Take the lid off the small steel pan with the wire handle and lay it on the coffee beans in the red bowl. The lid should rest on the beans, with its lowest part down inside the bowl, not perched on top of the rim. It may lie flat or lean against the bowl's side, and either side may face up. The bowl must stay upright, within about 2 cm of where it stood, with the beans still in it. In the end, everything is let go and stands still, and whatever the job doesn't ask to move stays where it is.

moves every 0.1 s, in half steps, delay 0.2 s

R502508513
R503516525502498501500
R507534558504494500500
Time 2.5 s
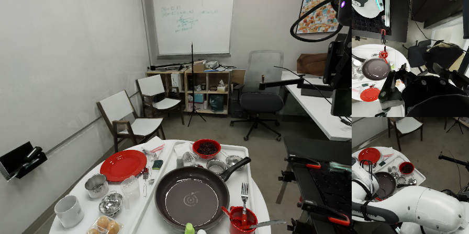C527 R555532292495595470480469407088e677454325

R509552588506490501500
R510574621508486502500
R512588641507484504500
R514598652509482505500
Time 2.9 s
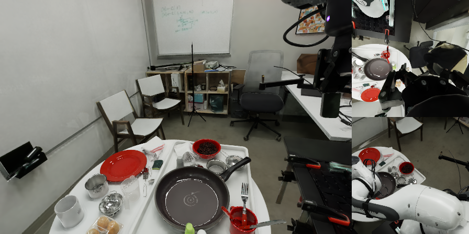C527 R556538301497596472483472406088e676454325

R518600654510482504500
R516602653510480504500
R517602651510480504500
R516606650510480504500
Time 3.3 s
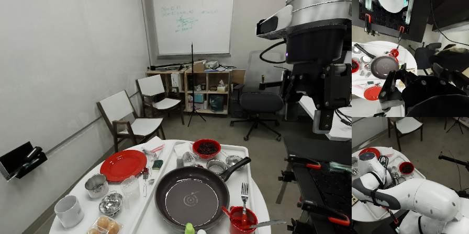C527 R558552324498597475492475403088e673452325

R516608650511480502500
R516610650511480502500
R516610650512480500500
R516612650510480499500
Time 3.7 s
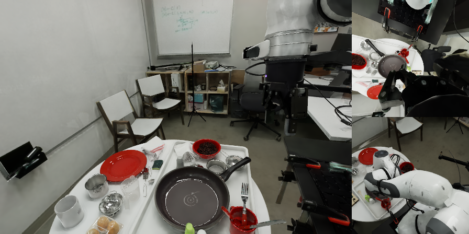C527 R561567346498598480501480402088e663448326

R516614650510480499500
R514616652510478499500
R511616657511478497500
R510618659511478497500
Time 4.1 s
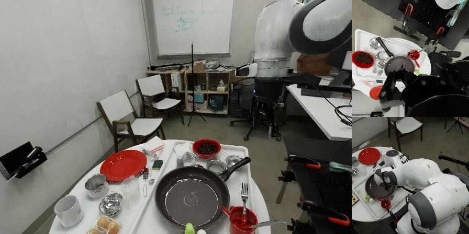C527 R564583366498599484509484402088e645445332

R509622661512480496500
R509626658511480497500
R509630658514480497500
R510634656514478497500
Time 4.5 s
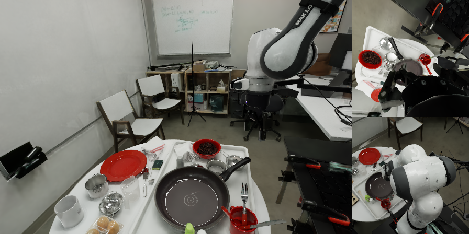C527 R566598387498599488518489402088e622447343

R509638653511478497500
R505638644511480497500
R502638638510480499500
R500628622509482501500
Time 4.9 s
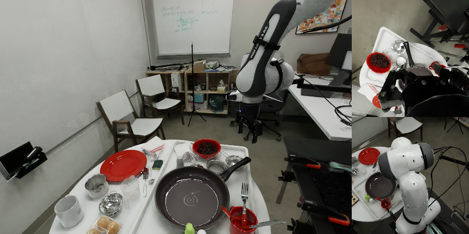C527 R569616408501600494528494404088e601457355

R497620608508484502500
R493600587507488504500
R490584574505490503500
R489560556504492505500
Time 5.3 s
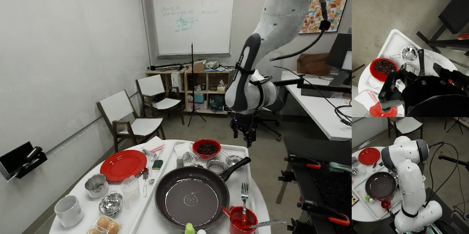C527 R571633423502600498535497406088e591471370

R487542544504494505500
R487524529504496505500
R488510519502498504500
R490502513
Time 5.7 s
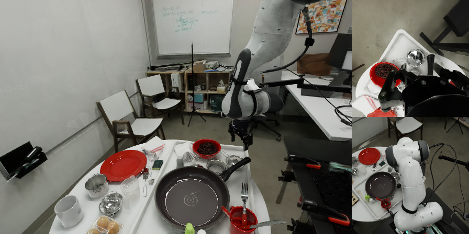C527 R571641429502600499538498407088e589479377

R490500508
R493498507
R494498506
R495500504
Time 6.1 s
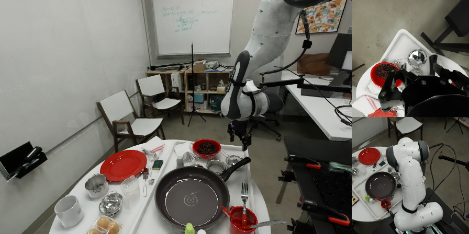C527 R571642430502600499538499408088e589480378

R498500503
hold
hold
hold
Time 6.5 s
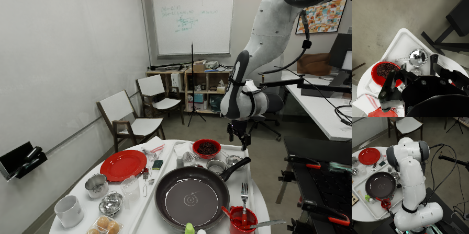C527 R570642431500600500539499408088e589480378

hold
hold
R499502497500500500460
R499506497500500500460
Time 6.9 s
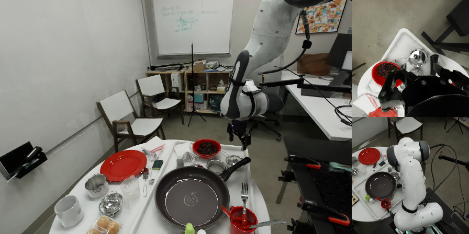C527 R570642431500600500539500408088e589481378

R499514494500500500460
R498520492500500500460
R498532492500500500460
R496540491500500500466
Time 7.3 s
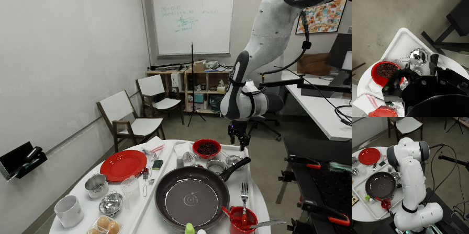C527 R570643430500600500538500408056e589482379

R497550493500500500476
R498556496500500500486
R498558499
R499558502
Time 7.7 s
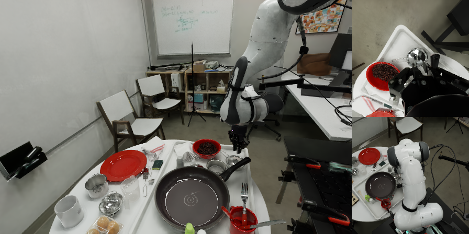C527 R569649428500600500538500408021e588486381

R500552504
R499546506
R499538506
R497530505
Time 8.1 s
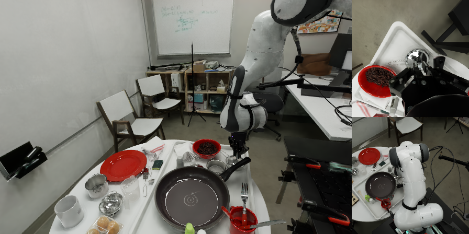C527 R570657427500600500538499408021e587492384

R497522505
R497516505
R498510503500498500478
R498506503500498500478
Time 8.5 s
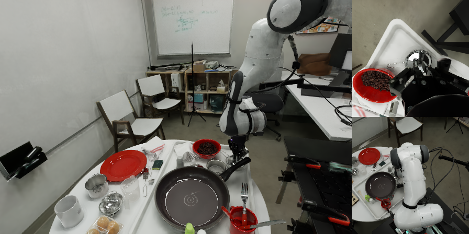C527 R569660428500600500538500408021e586495386

R499502502500498500480
R499502502500498500491
hold
hold
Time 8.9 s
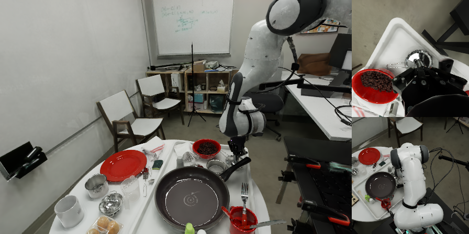C527 R569661428500600500539500408002e586496386

R501494503
R501488503
R499476506
R496466510
R495450511
R495436511
R498422508
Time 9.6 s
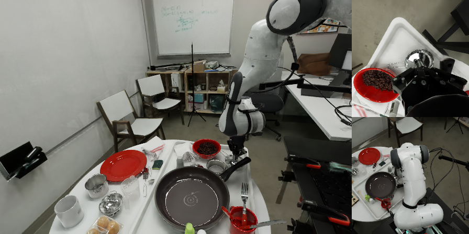C527 R568660430499600501539501408002e587495386

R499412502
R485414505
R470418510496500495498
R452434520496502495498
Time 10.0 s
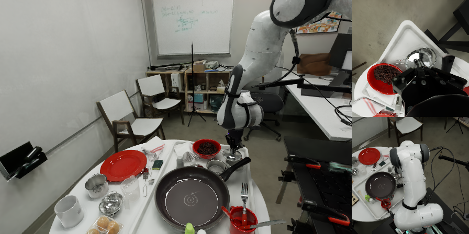C527 R565651434498600502540502408002e587490384

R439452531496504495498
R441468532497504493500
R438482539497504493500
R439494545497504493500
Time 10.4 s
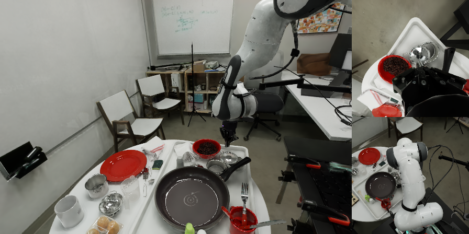C527 R556644439497600501540502408000e585487380

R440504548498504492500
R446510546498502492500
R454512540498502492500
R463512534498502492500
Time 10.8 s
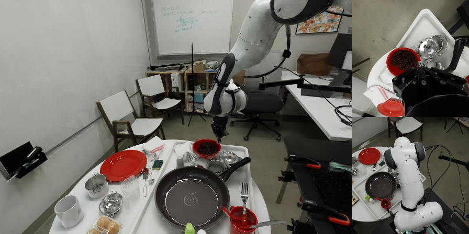C527 R546642445496600500540502408000e583490379

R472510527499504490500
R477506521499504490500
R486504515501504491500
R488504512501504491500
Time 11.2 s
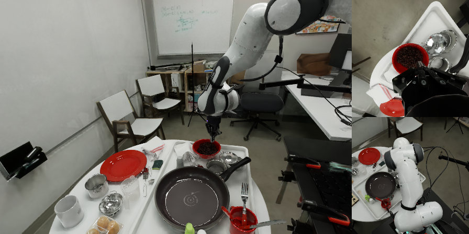C527 R541644450496600500540501408000e581495380

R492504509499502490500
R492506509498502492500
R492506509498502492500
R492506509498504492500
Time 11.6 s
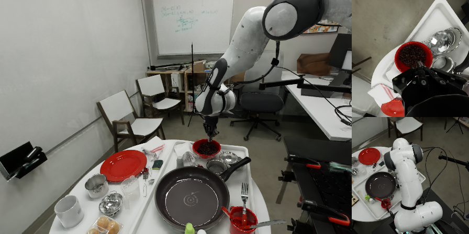C527 R538645452496600500540502408000e580497381

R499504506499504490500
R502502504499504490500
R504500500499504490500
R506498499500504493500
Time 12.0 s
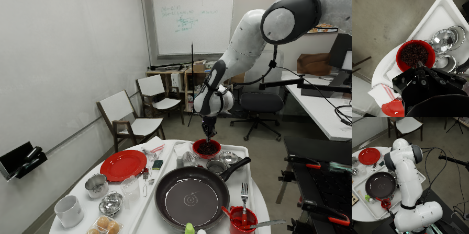C527 R536646453496600500540502408000e579499381

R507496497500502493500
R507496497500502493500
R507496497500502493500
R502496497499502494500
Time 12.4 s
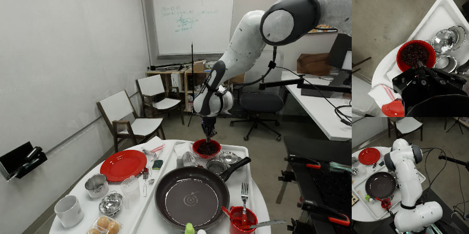C527 R537646453498600500540501408000e579500381

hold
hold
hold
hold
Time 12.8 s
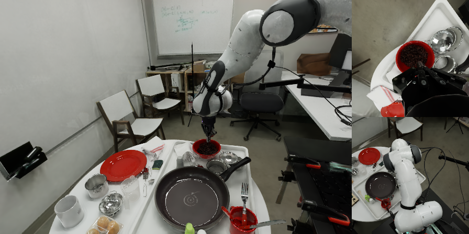C527 R537645452500600500539500408000e578499380

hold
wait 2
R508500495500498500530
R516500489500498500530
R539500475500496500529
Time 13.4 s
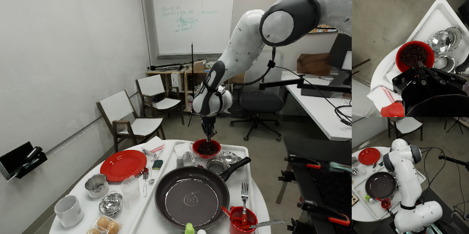C527 R537645453500600500539500408001e578499380

R562500461500496500519
R579498448502494501510
R586490440502492504500
R574482440501492506500
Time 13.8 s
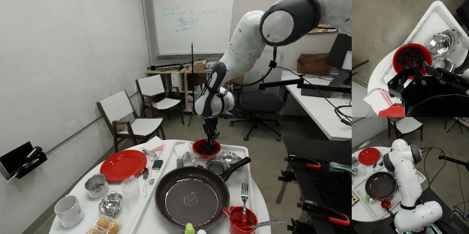C527 R543648450503600500539499408031e579498380

R563478440500492507500
R552476445500494507500
R544476452500494507500
R532476459500494507500
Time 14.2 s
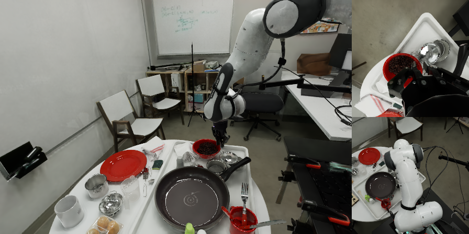C527 R554649444503600500541498409031e581494380

R526478465500494507500
R522480469500494507500
R520482472500496507500
R517482475502496508500
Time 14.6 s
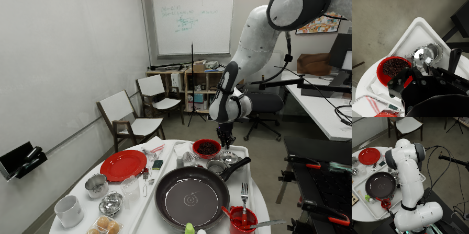C527 R558649440503600499542498409031e583492381

R516482477502496508500
R516482477502494508500
R516484477501494506500
R512482481501494506500
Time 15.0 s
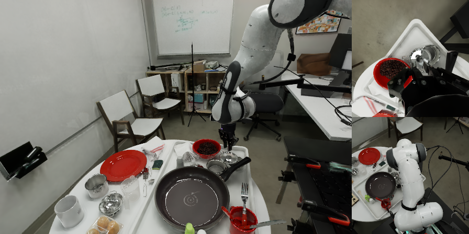C527 R561650438503600499543498410031e584491381

R505480484503496507500
R501480487503496507500
R500480488503496507500
R502480489503498507500
